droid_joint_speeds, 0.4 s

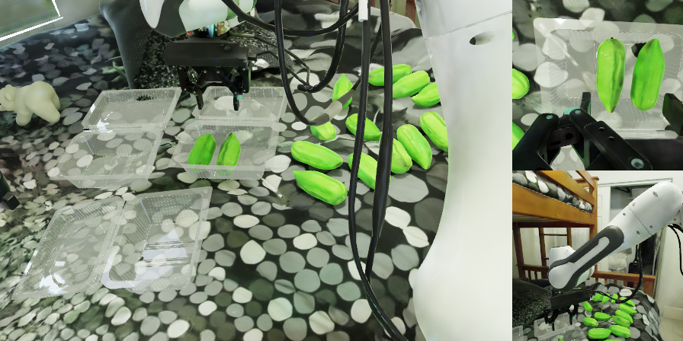R joints 35 33 1 -96 1 130 36, 542 413 168, -2 3 -100, 1 100 3, 71. Camera -250 176 724, 72 16 -67, 13 -99 -10

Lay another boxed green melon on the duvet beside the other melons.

[-0.02, 0.01, 0.02, 0.01, -0.02, -0.01, 0.02, 0.20]
